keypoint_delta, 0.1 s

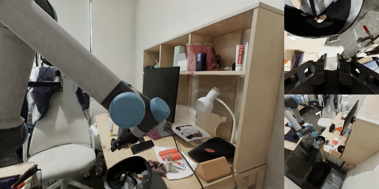R -98 311 560, -56 72 42, -69 -13 -71, 26. Camera 451, 0 14 99, 100 -3 0

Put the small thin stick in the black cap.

R475524586499521469523534442
